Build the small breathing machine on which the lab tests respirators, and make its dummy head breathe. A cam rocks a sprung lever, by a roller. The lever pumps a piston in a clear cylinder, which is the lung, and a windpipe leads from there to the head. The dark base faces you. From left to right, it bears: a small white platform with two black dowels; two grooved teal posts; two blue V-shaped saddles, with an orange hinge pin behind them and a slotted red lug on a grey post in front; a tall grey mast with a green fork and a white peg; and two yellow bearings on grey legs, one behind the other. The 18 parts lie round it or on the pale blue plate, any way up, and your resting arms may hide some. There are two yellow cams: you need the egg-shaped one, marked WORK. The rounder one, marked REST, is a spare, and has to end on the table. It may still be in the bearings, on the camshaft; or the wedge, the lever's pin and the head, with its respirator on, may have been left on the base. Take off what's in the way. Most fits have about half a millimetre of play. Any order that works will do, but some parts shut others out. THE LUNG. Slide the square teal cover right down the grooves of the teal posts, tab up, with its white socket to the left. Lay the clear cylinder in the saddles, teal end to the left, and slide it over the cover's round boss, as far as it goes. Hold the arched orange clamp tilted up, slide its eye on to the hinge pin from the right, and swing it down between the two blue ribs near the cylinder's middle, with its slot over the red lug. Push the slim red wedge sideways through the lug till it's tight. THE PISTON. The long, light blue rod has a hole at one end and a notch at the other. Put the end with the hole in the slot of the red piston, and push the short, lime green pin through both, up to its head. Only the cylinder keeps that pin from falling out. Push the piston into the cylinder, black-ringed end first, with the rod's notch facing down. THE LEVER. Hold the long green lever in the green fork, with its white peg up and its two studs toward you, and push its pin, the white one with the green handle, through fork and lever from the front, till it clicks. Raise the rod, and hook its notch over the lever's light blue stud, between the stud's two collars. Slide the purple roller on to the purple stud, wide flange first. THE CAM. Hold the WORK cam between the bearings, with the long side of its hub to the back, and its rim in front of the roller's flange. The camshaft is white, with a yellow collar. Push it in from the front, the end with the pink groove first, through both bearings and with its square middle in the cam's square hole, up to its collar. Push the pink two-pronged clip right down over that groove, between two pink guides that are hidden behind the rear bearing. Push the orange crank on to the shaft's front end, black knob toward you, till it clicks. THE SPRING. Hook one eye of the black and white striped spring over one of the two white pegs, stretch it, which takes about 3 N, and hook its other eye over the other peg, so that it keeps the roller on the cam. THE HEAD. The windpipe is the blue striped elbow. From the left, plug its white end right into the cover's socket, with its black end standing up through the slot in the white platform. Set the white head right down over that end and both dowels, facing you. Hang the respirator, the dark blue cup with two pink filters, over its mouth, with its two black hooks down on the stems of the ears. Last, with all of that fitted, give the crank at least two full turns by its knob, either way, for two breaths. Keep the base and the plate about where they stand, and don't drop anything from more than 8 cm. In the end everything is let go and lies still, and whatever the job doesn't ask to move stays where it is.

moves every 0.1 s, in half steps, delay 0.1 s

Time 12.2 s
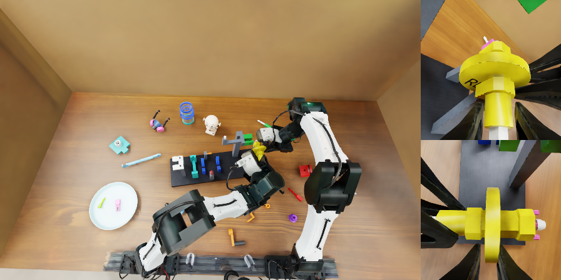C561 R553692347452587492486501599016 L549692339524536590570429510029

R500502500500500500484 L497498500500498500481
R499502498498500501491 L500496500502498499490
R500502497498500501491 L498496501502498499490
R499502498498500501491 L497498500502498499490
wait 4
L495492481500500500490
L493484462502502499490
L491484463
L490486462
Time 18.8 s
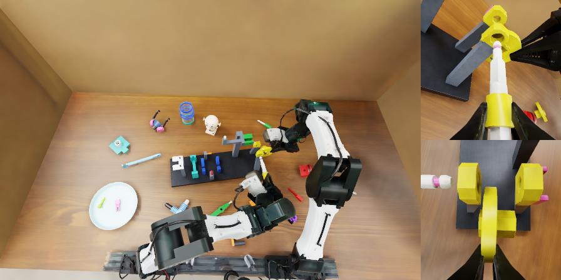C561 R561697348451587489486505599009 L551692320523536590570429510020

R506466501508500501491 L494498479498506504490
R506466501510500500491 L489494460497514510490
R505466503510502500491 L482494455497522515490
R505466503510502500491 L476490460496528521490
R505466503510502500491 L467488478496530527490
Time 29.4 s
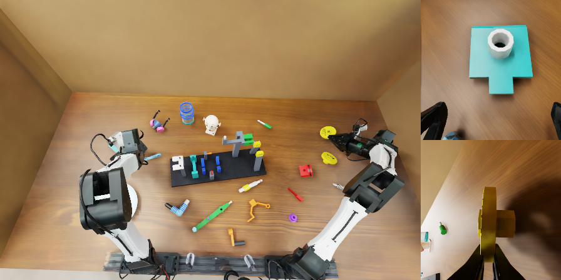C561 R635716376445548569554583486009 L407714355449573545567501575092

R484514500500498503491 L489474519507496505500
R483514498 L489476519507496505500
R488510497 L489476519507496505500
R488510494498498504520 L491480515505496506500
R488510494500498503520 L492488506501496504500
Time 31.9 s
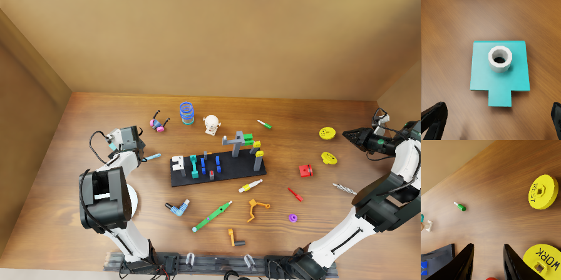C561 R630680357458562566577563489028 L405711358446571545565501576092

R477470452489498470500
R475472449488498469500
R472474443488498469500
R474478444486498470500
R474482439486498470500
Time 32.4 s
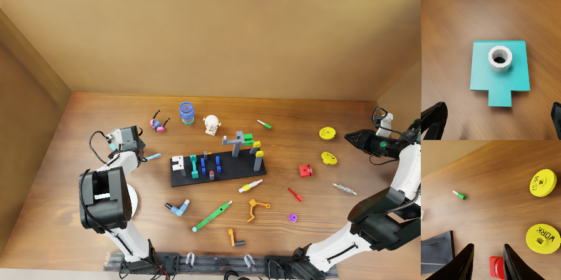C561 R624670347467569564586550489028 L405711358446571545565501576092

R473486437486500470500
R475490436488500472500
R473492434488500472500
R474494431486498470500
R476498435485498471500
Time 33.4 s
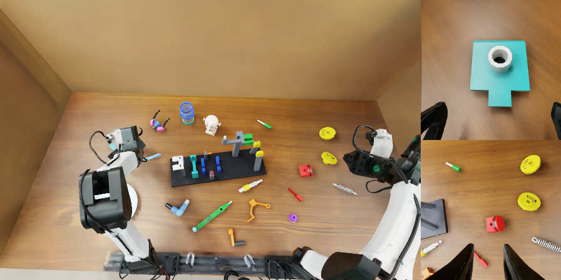C561 R607655320492578562598518490028 L405711358446571545565501576092

R477502436487498474500
R483500447490498477500
R488504456491498482500
R491506466490498485500
R494508474490498487500
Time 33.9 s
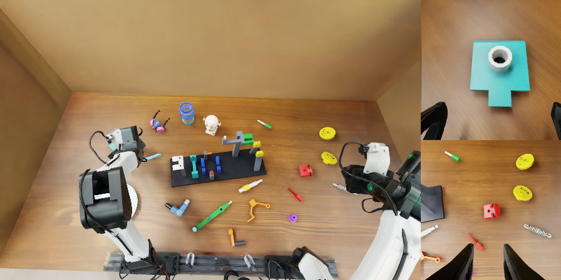C561 R600650308502578563600503492028 L405711358446571545565501576092

R502514483489500493500
R504516486489500493500
R504518489488500494500
R503514488488500494500
R503512488491500495500
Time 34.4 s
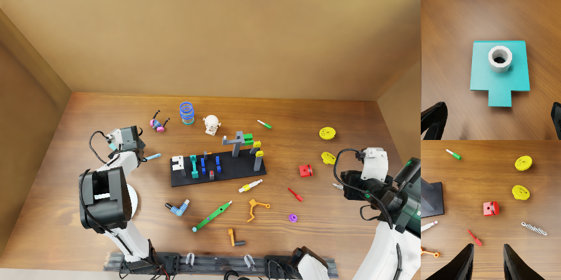C561 R597648304505577564600499494028 L405711358446571545565501576092

R504510489491500495500
R503510488491500495500
R505514491491500495500
R509516495489502496500
R512518498488502497500
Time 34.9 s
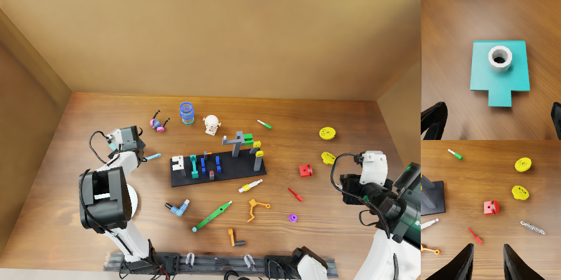C561 R595646302506575566600496495028 L405712358446571545565501576092

R514520502489502499500
R514520502489502499500
R514520502487502500500
R512518503489502499500
R508512504494502499500
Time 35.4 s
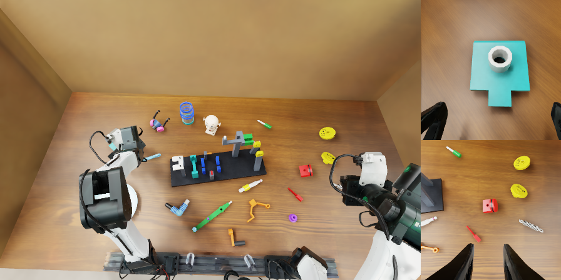C561 R596648301507577563600495495028 L405712358446571545565501576092

R505504503
R503502500
hold
hold
L492506516503502500500
L484512531506502501500
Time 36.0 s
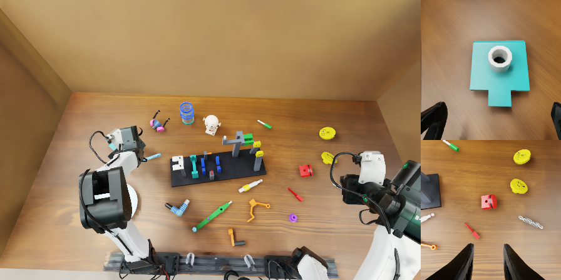C561 R597649302507579561600495494028 L405712358446571545565501576092

L482520532
L477522523
L477520516
L478516515
L483508511
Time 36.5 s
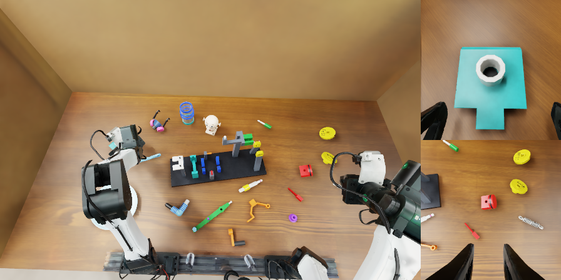C561 R597649302508579561600495494028 L402717363447570547565499576092

L485506510
L485506510
L486504508
L488508502
L492510499498502501500
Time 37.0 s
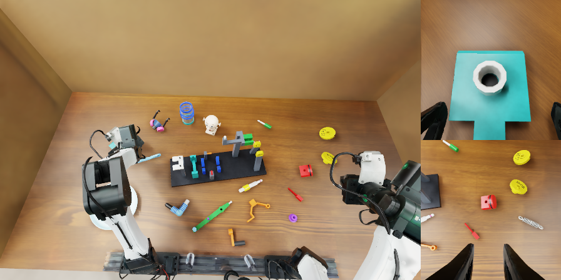C561 R597649302508579561600495494028 L401719365447570547565499576092

L491514495
L491516492496500501500
L492512493496500501492
L494508492497500500492
L493504495497500500495
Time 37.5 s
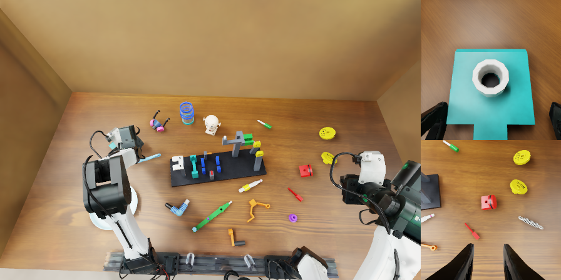C561 R597649302508579561600495494028 L400720365447571547565499576087

L493502495
L493502495
L495500497
L496500498498502501493
L499500498498502501493
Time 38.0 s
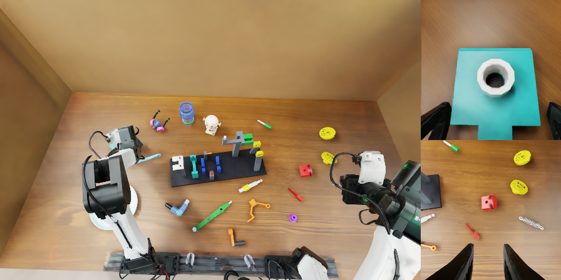C561 R597649302507578562600495495028 L400721364447571546565499576081

hold
hold
hold
hold
L502500499500500500480
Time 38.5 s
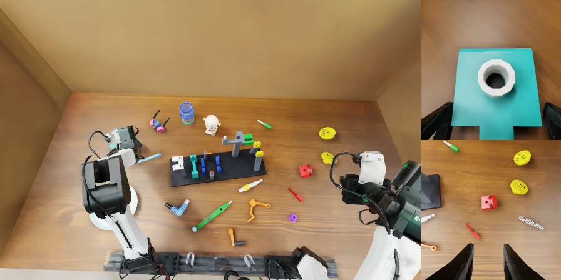C561 R597649302507578562600495495028 L400721364447571546566500575078

L502500499500500500480
L500500500500500500489
L502500499500500500489
L502500499500500500489
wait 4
L501454504507500502490
L500410510512500503490
L527380512512502493490
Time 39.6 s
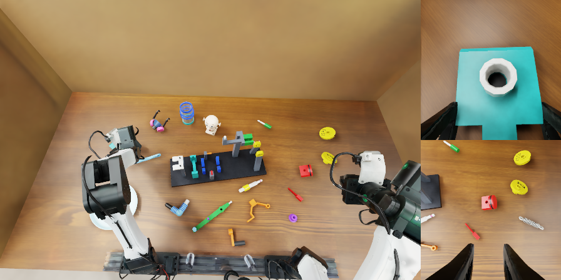C561 R597649302507578562600495495028 L400720363447572545566501575070

L552356520519504485490
L570346524524502473490
L586348521526502462490
L588362514525498455490
L587372510527494450490
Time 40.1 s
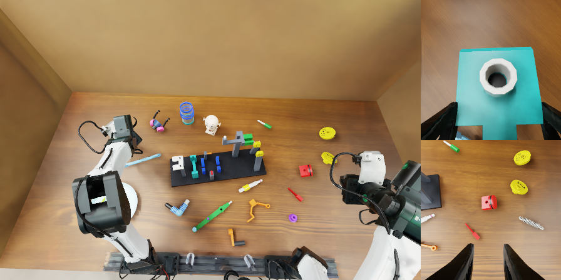C561 R597649302507578562600495495028 L411699359462581544566490575070

L589388509526490449490
L591398505522490447490
L592406504519488447490
L592410501517488448490
L593414498516486446490
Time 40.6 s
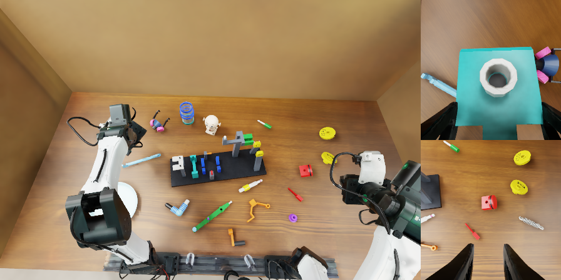C561 R597649302507578562600495495028 L425686356485588545554469579070

L592418494513486446490
L589422490509484447490
L593426488506484447490
L593430488503484446490
L592432484499484447490
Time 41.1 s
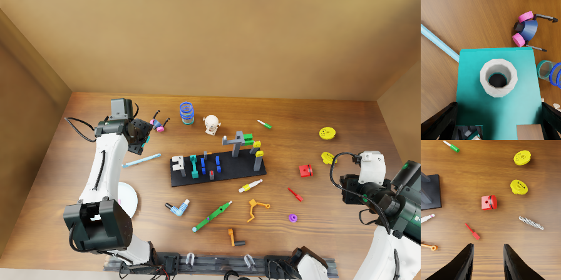C561 R597649302507578562600495495028 L440678352508591542534458585070

L592434481496484447490
L592438481495484448490
L591448479490484449490
L592458478486484450490
L589466478480484452490
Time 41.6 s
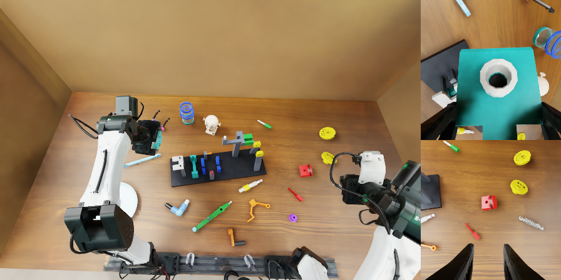C561 R597649302507578562600495495028 L453674347528590534514461591070

L589474478477486452490
L589482478473486453490
L589492473470486452490
L590510469464486452490
L591528464460488453490
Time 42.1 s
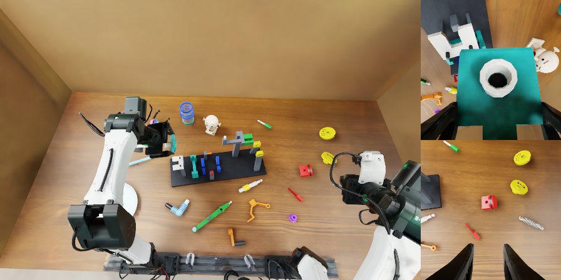C561 R597649302507578562600495495028 L468672342550584523496476597070

L570530470467492465490
L563540473470494468490
L558542477475496471490
L557548472475496471490
L545534477478498479490
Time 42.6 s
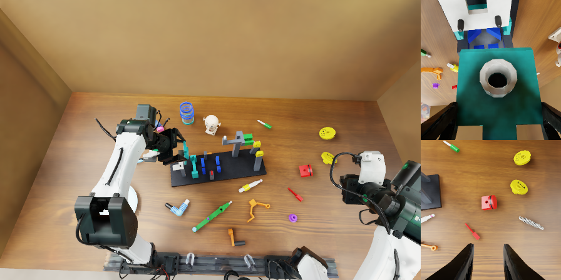C561 R597649302507578562600495495028 L477680338562577514489491599070

L537528479484498482490
L532528485489500486490
L531532481489502486490
L529528482490502487490
L526524484490502487490
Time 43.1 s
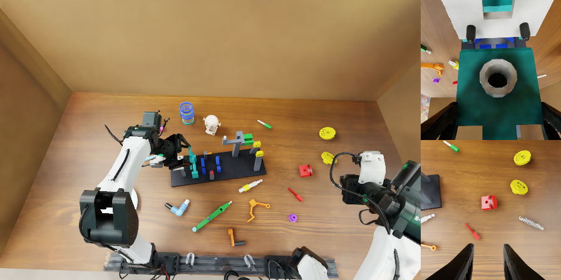C561 R597649302507578562600495495028 L481687337567574511487496599070

L521518491493502491490
L516514495495500491490
L513510500498500491490
L510510500497500492490
L509508498497500492490
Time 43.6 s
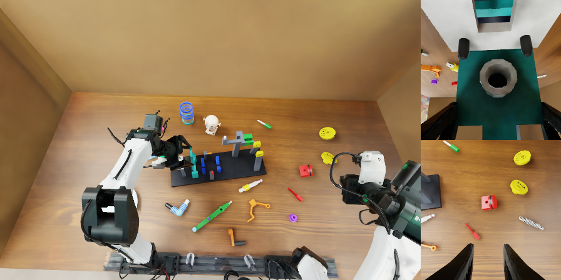C561 R597649302507578562600495495028 L482689338568573512487495599070

L509508495495500494490
L509506493495500494490
L511506491494500492490
L511506491494500492490
L511506491492500493490
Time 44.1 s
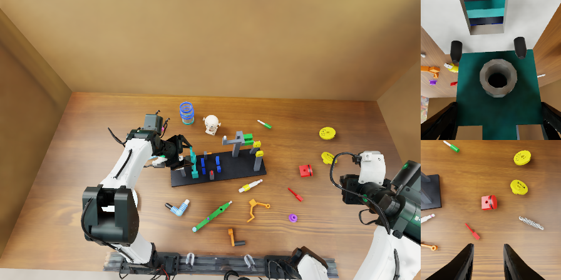C561 R597649302507578562600495495028 L482690338568572513487494599070

L508504494493500495490
L505502496
L502500496
L502500496
hold
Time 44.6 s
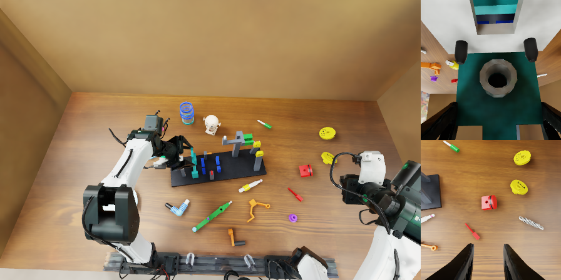C561 R597649302507578562600495495028 L483690338570571511487497599070

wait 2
L500504500
L500508500502500503490
L500512500
L500512500
L501510502501500504490
L501510502
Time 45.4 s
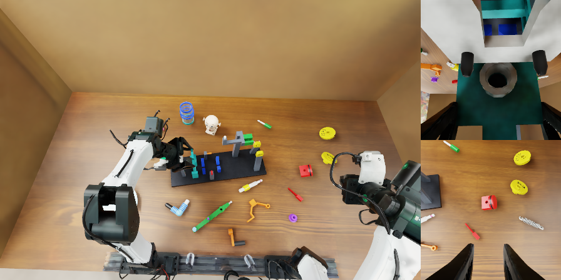C561 R597649302507578562600495495028 L483692337570571511487498599070

L501512502
L501514502
L501516502
L501514502
L500514503
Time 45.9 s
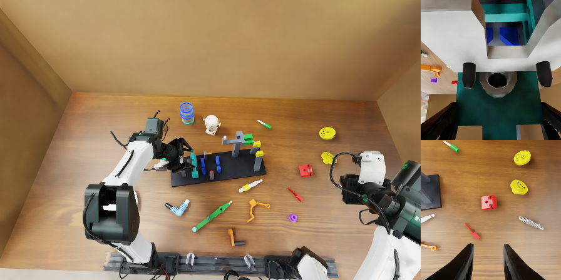C561 R597649302507578562600495495028 L483693337570570511486498599070

L501516502
L500514500
L499510498500502503490
L499510498
L499510498
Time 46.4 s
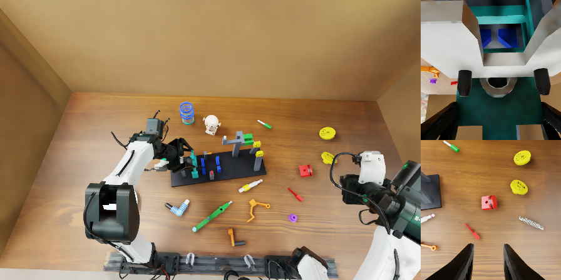C561 R597649302507578562600495495028 L483694337570570512486498599070

L499510498
L499508498
L499508498
L499506498
hold
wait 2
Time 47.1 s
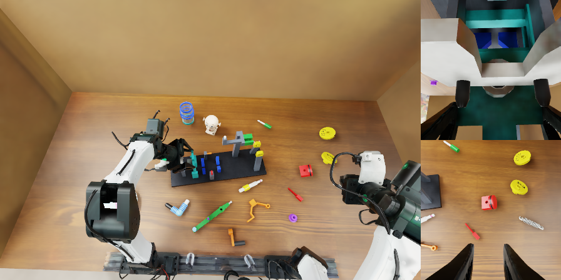C561 R597649302507578562600495495028 L483695337570571511487498599070

L504508499502502503490
L509516498502504506490
L508522497502504506490
L506522498
L506526498
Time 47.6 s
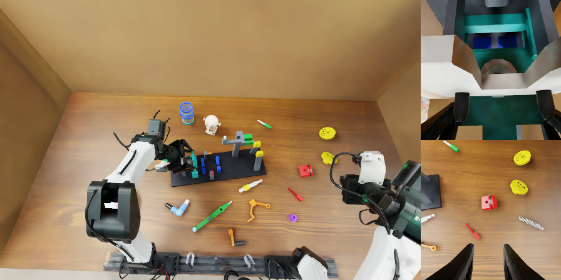C561 R597649302507578562600495495028 L483697337568572511487496599070

L506526498
L506528498
L506528498
L505530496
L505534496
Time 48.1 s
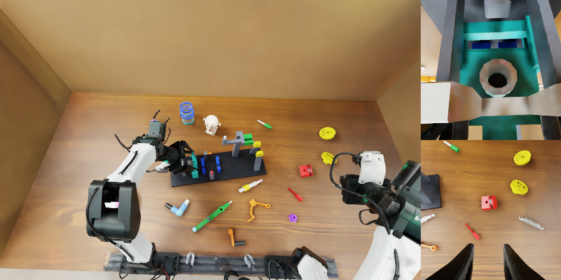C561 R597649302507578562600495495028 L483699337568572512487496599070

L501538494494502502490
L494538492491500502490
L495538491490500503490
L494540489489500506490
L494534489491500505490
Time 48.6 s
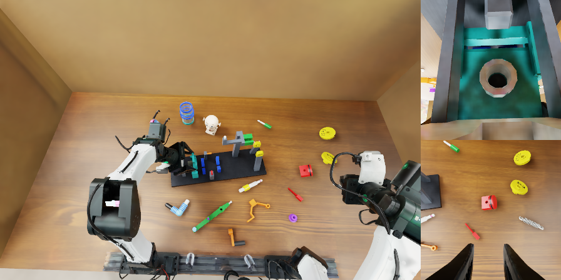C561 R597649302507578562600495495028 L483701337569571512487496599070

L494532489492500506490
L496522495495500504490
L500510500498500501490
L500510500
L500510500
L500512500
L500510500
L500510500
L500510500
L500510500
L500510500
L500510500
L500510500
L500508500
L500508500
L500508500
L500508500
L500508500
L496518495495500504490
L491528489492500506490
L491530489492500506490
L493532488491500507490
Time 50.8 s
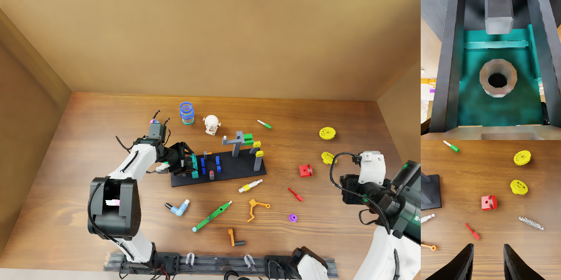C561 R597649302507578562600495495028 L483702337569571511487497599070

L493528488492500506490
L493528488492500506490
L487500513506498508490
L481472541520496509490
L495488517509500505490
L509504493497502502490
L520516477489504499490
L504524476487500503490
L487534477483496508490
L481510505499494511490
L474486531516494513490
L489474532520498509490
L504462530522504505490
L503470523517502505490
L502478516512502503490
L502482512510502503490
L502486509507502502490
L501492504504502502490
L501496502501500502490
L500500497498500501490
L500502497
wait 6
L500502500500500500520
